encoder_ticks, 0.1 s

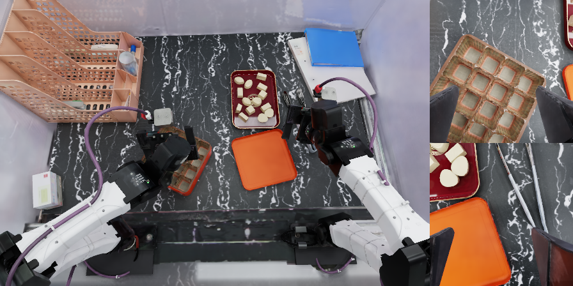R joints 15 68 45 -24 10 19, 308 -240 128, 70 0 -72, -9 -99 -10, 92. L joints -49 64 45 -26 -37 -38, 259 139 160, 83 -3 -56, 4 -99 12, 92. Camera -10 23 894, 34 0 -94, -1 -100 -1
2222,2823,2561,1774,2160,2268,92,1496,2775,2563,1753,1625,1612,92

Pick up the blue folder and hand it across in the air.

2210,2831,2559,1797,2155,2227,52,1516,2792,2589,1731,1663,1594,60
